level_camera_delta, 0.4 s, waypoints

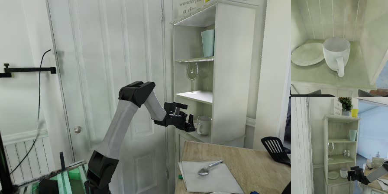R 248 377 825, 84 27 47, 50 -3 -87, 74. Camera 389, -1 20 98, 100 4 0

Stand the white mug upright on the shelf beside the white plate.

R488480496503501498499
